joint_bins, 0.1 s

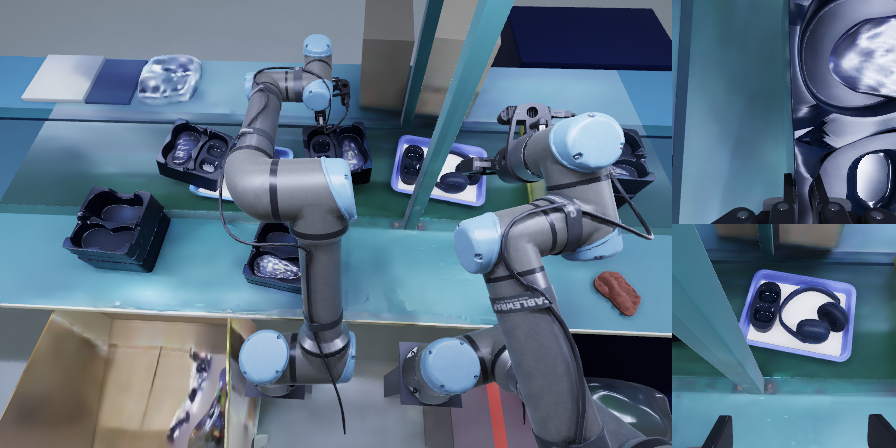R joints -73 -53 -110 -78 84 14, 372 -266 447, 51 2 -86, 2 -100 0, 88. L joints -86 -126 -69 -75 91 86, 735 131 165, 0 0 -100, -99 -14 0, 12. Camera -96 33 1068, 46 3 -89, 5 -100 -1

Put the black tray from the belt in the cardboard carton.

128 128 128 128 128 128 255 128 129 131 123 128 126 0
